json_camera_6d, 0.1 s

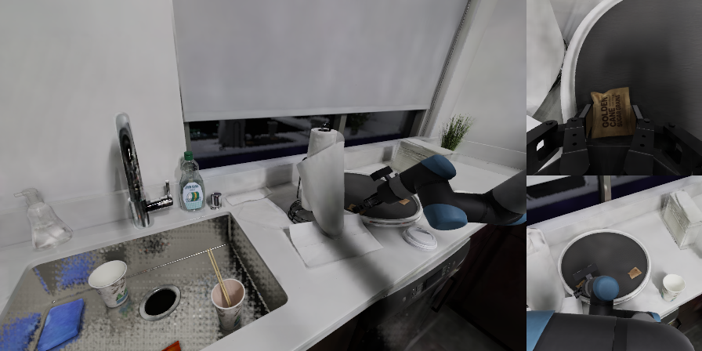R 367 118 795, -40 49 77, 80 -22 56, 42. Camera 465, 4 -91 -42
{"arm": {"position": [0.367, 0.118, 0.795], "rotation": [-0.450, -0.840, 0.305, 0.798, -0.224, 0.560], "gripper": 0.042}}

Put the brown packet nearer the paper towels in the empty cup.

{"arm": {"position": [0.387, 0.082, 0.777], "rotation": [-0.487, -0.815, 0.313, 0.782, -0.247, 0.573], "gripper": 0.042}}
